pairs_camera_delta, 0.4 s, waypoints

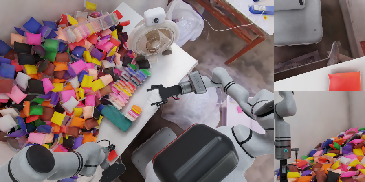R 68 27 739, -96 26 -3, -26 -93 25, 63. L -141 291 787, 1 26 97, -83 55 -14, 45. Camera 849, 0 -26 -97

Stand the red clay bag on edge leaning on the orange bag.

R: position x=+0 y=+0 z=+0 grip=+1 | L: position x=+1 y=-3 z=-14 rotation rx=-0.1 ry=+0.1 rz=+0.0 grip=-17
